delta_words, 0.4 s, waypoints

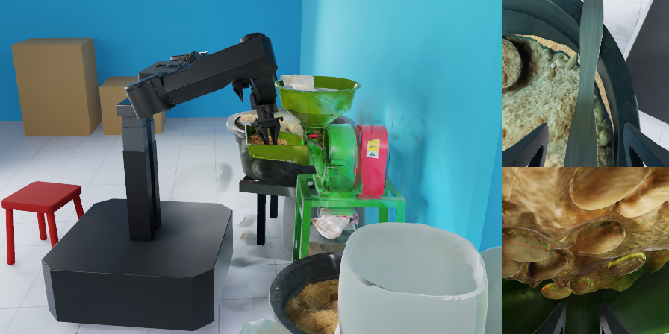R 71 554 1734, 19 91 -36, 93 -5 36, 23. L -8 489 2173, 19 82 -54, -94 0 -33, 54. Camera 1181, 0 34 94, 100 0 0

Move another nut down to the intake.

R down 13 near 2 tipright 1 open 1 L right 0 tipaway 0 open 1
